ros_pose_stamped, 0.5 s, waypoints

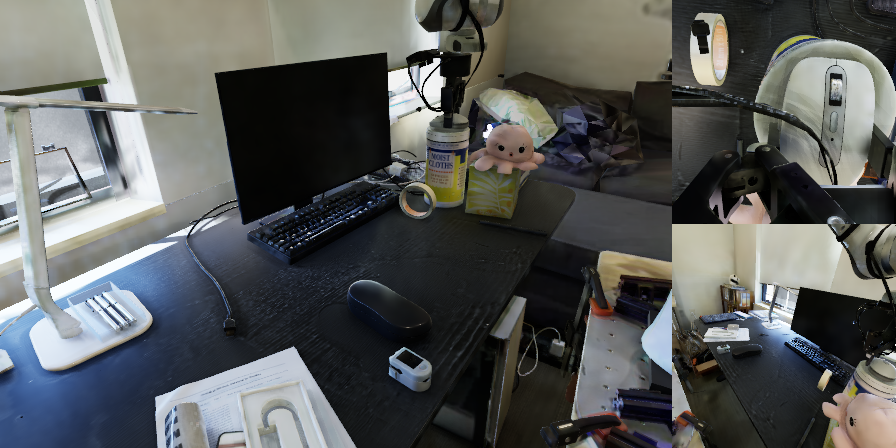R 518 -477 225, 1 1 -100, 7 -100 -1, 61. Camera 161 620 483, 50 -75 -43, -84 -53 -5
pose: {position: {x: 0.5177, y: -0.4767, z: 0.2253}, orientation: {x: -0.999, y: -0.033, z: -0.004, w: 0.004}}
gripper: {position: 0.0613}

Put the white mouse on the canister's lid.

pose: {position: {x: 0.5217, y: -0.4816, z: 0.2225}, orientation: {x: -1.000, y: -0.031, z: 0.000, w: 0.001}}
gripper: {position: 0.0215}
